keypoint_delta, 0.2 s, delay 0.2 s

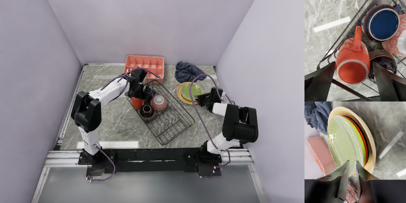R 333 798 517, -1 66 75, 25 73 -64, 17. L -80 747 480, 10 92 39, 97 1 -26, 86. Camera 857, 2 86 51, 100 -2 0

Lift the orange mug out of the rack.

R505490490499496503501502497 L496499497498497503506500501
